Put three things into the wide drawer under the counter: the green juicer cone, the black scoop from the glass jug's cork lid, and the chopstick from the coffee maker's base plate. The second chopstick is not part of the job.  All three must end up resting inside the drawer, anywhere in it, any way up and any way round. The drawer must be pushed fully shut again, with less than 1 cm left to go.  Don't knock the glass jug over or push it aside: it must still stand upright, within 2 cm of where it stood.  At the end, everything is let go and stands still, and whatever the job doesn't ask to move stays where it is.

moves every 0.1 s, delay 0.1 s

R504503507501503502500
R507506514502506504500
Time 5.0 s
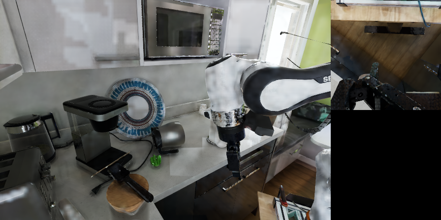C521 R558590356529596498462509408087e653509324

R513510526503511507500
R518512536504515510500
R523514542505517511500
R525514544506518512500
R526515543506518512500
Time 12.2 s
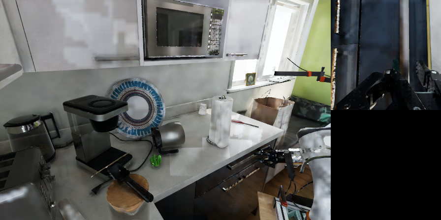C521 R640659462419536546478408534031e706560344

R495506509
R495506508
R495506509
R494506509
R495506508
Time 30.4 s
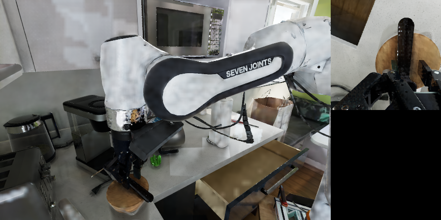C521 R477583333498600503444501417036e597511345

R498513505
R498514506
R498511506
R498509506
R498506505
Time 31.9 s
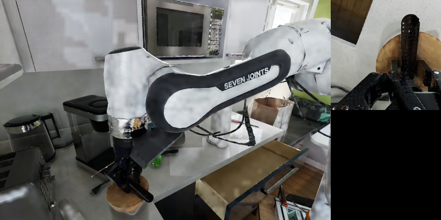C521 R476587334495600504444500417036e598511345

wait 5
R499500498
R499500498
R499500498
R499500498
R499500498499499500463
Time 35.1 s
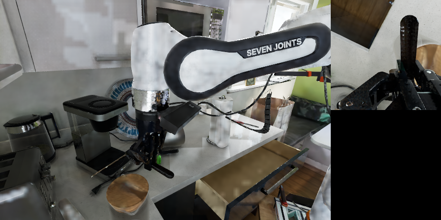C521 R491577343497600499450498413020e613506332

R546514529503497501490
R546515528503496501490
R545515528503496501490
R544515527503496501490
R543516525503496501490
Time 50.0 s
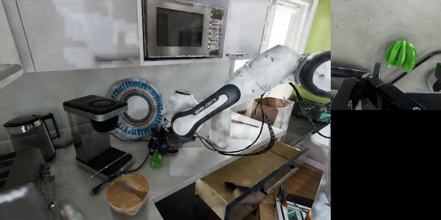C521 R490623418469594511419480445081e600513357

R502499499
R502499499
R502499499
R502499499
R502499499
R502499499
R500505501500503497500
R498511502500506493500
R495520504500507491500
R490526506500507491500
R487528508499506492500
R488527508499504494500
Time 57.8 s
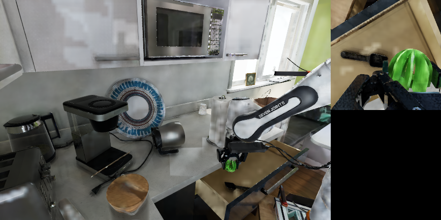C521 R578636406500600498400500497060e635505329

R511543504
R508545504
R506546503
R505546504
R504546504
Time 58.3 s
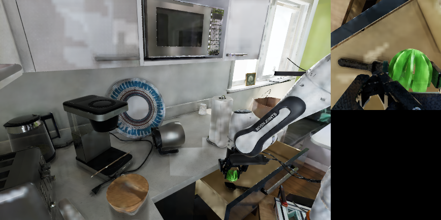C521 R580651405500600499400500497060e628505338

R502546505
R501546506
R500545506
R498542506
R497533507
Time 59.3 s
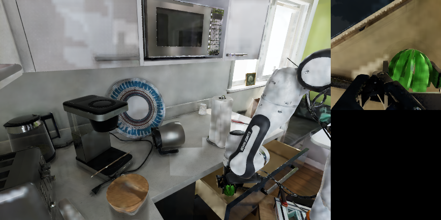C521 R581675407502600499400502497060e610511362

R499511502
R500509501
R501509500
R502510499
R502508500
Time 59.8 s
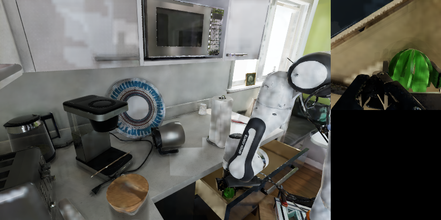C521 R581678406502600499400502496060e607513366

R502505500
R502503501
R501501502
R501500502
R501500502
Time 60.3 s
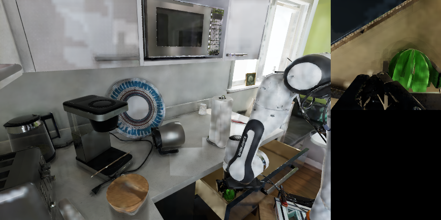C521 R581679406501600499400501496060e606514367

hold
R502500499
R502500498
hold
hold
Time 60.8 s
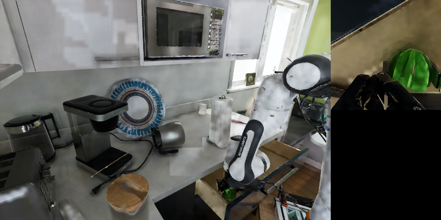C521 R581680406500600500400500496060e606514368

hold
hold
hold
R500499501500500500514
R500499501500500500514
R500499501500500500514
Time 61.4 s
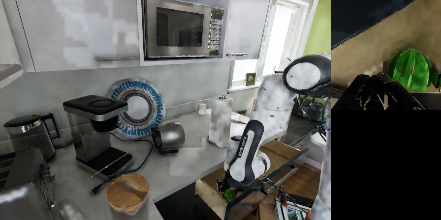C521 R581680406500600500400500496065e606514368

R500499501500500500509
hold
hold
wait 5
R501491496
R503482492
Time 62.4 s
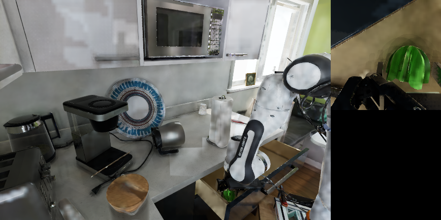C521 R581679406500600500400500496074e607513366

R504470490
R505459489
R505449490
R505443491
R503437493
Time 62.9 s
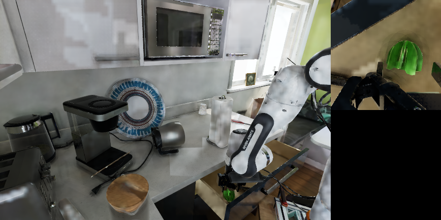C521 R581667406499600500400499496074e616508354

R501435494
R488438496500502501500
R476443497500504503500
R464456494500506504495
R456467490499507506495
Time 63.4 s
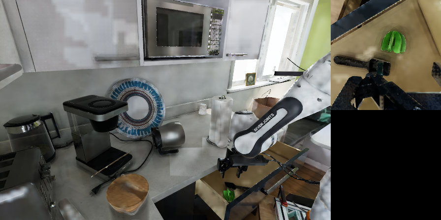C521 R576645407496600501400496497073e629504335

R465482489498506504495
R464487489497506504495
R461489490496507504495
R468491491496506503495
R463491491496506503495
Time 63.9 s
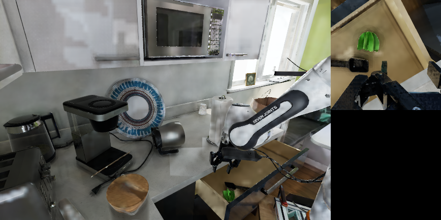C521 R563638405488599501401488503063e632504331

R459492491496507504495
R452492491496508505490
R448494491495508505500
R446496492495508505492
R445498494495508505500
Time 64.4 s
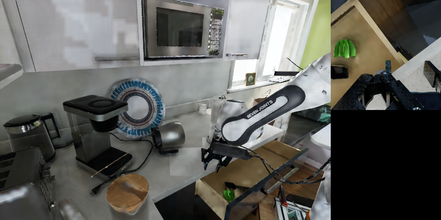C521 R549633402480598500402480510053e630504332

R444499495495508506491
R443500496495508506495
R443501496495508506491
R443502497496509505500
R443502497496509506492
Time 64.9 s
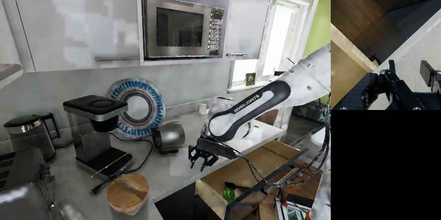C521 R531629400471596497406472517039e625504337

R443502496495509506500
R443503496495508506492
R443503496495508506500
R443503496495508506492
R442504496494508506500
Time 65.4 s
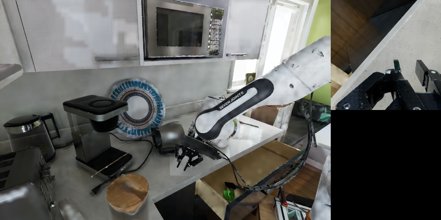C521 R513626398462592496410464526029e617506342

R442504496494508506500
R442504496494508506500
R442505496494508506500
R442505495494508506500
R441505495494508506500
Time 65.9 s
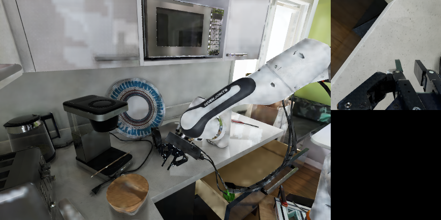C521 R495624396453588493416458534025e608508347

R441506495493508506500
R441506496493508506500
R441507496493508506500
R441507496493508507500
R441507495493508507500
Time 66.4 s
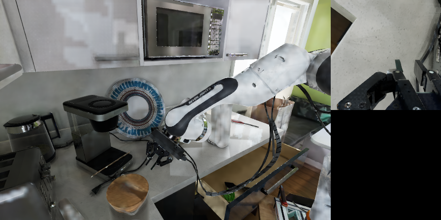C521 R477622395445583491422453542025e600512351

R441508495493508507500
R441508495493507506500
R440508496493507506500
R440508496492508507500
R440509496492508507500
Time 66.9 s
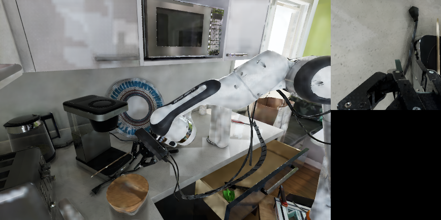C521 R459620393437577489430449550025e590517356

R440510495492507507500e460531511
R441512495493507507500e460532510
R444513496494506506500
R454514498496505505500
R460515499497504504500
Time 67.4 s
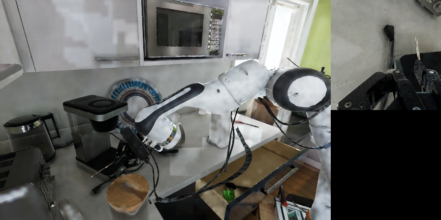C521 R442619391429570487438447558025e581524359

R466514499498504504500
R469514498498503503500
R473514497498503503500
R476514497499503502500
R481513497499503502500
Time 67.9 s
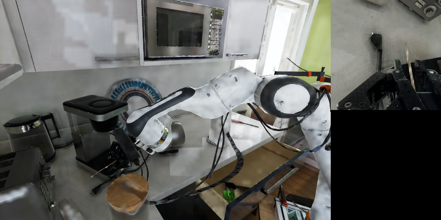C521 R434620391426566488442446561025e576529361

R482513497
R483513496
R482514496499502501500
R482514496
R485515496
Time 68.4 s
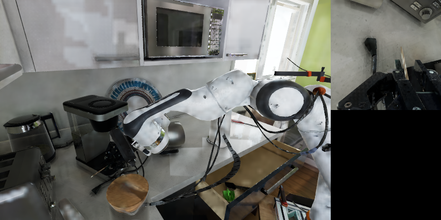C521 R431620391425565488443445561025e574531362

R488514496
R490514497
R492513497
R492513496
R493513496
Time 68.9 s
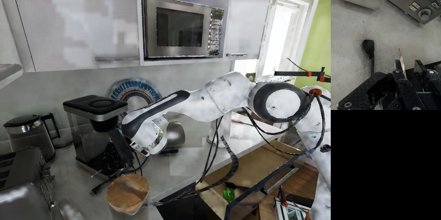C521 R429620391424564488444445561025e573533362

R494512497
R495508498
R497504500
R499500502
R501498502
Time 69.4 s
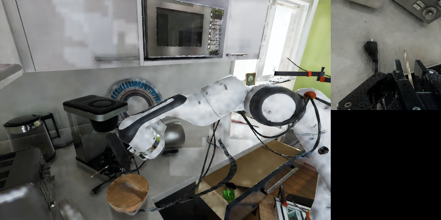C521 R427624390425565489444445562025e571535362

R502498501
R502499500
R502499499
R502499498
R502499498
R502499498
R502499499
R502499499
R502499499
R497503500
R493508501500499500500
R486513501
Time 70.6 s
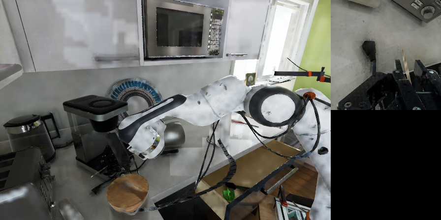C521 R427624390425565489444445563025e570536362

R481517501
R478519501
R478519501
R479517502
R481515502
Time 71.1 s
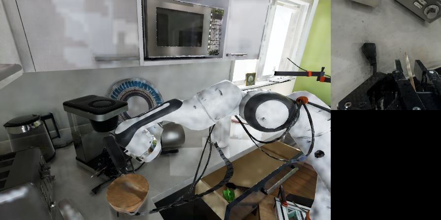C521 R423628389425565489444446563025e567540361

R483513502
R486510503
R487510503
R487510502
R486511502
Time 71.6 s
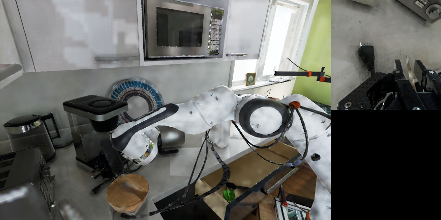C521 R420630389424564489445446563025e564543361

R488510502
R490509502
R492508502
R494507502
R495506502
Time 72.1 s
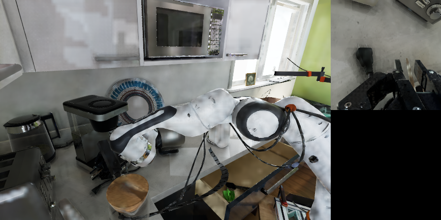C521 R418632389424565489444445563025e563546361

R497504502
R498501501
hold
hold
hold
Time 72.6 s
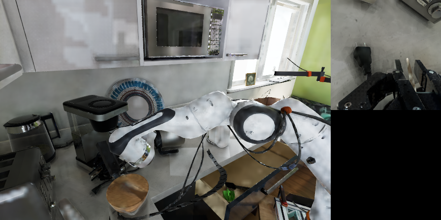C521 R417633390424565489444445562025e562548362

hold
R502500500
R502500500
R502500500
R502500500
R502500500
R502500500500499500474
R502500500500499500474
R502500500500499500477
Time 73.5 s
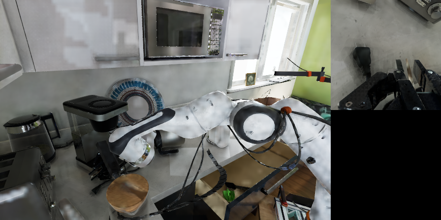C521 R417633390424565489444445562013e562548362

R502500499500499500486
R501500499500499500495
R501500498500499500495
R501500498500499500495
R501500498
hold
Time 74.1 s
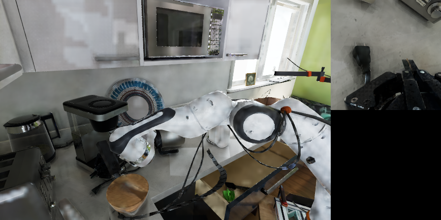C521 R417633390424564488444446562005e562548362

hold
hold
R505493500
R509486499
R516474499
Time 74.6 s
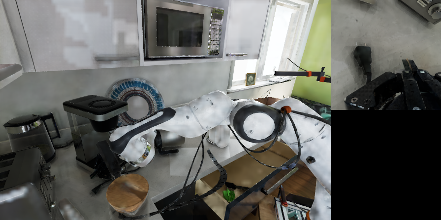C521 R417632390425565488443446562005e564546362

R521464498
R532465496499501500495
R542469494498502499495
R548476494497503499495
R553484495496504498495
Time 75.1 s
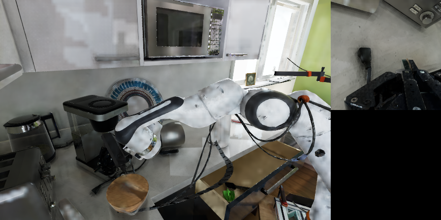C521 R426622389425564487443446562005e571536361

R556490496496505498495
R556494498497505497495
R557496500497505497495
R556496502497505497495
R555495503497504498495
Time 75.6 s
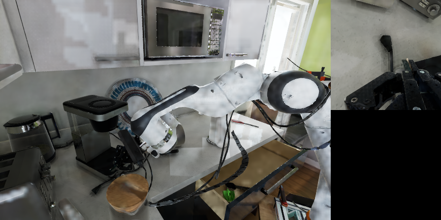C521 R444621388427567487444451567005e582524360

R554495505497504498495
R553494506497503498495
R552493507497503498495
R551493508497503499495
R550493509497503499495
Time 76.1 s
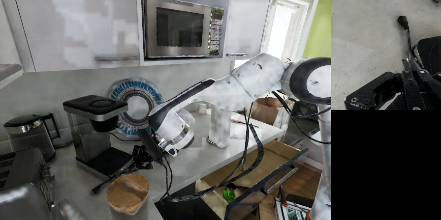C521 R464622390429569486443456570005e593516357

R549493510497503499495
R548493511497503499495
R548493513497502499495
R547493513497502500495
R546492514497502500495
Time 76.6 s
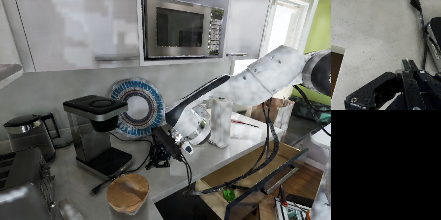C521 R482623393432572484442461571005e603511352

R546492515497503500495
R545492514498503500495
R545492514498502500495
R545492514498501499495
R544492515
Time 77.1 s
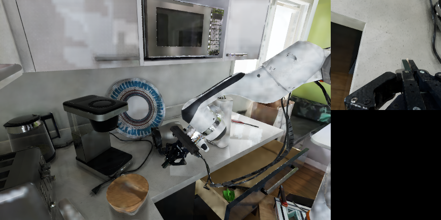C521 R500624398434573483442465574005e611507348

R544492516499501499495
R545493516499501499495
R544493516498501499495
R544493516498501499495
R544492517
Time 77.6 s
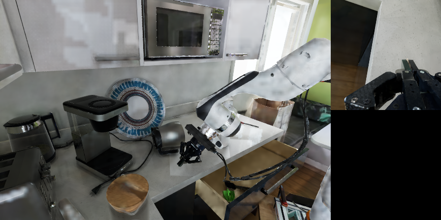C521 R518625402436575480441470575005e618505343

R543492517499502499495
R543492517
R543492517499501499495
R542492517499501499495
R543493518499501499495
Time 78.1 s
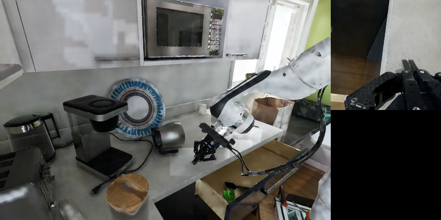C521 R536627406439576478440474576005e623505340

R543493519499501499495
R543493520
R543493520500501499495
R543494521500501499495
R542494521500501499495
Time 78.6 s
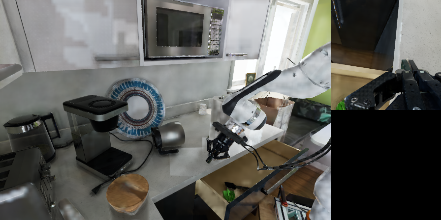C521 R553628410441577476440478577005e627504339

R543494522500501499495
R544494522500501499495
R543494523500501498495
R543494524
R543494525500501498495
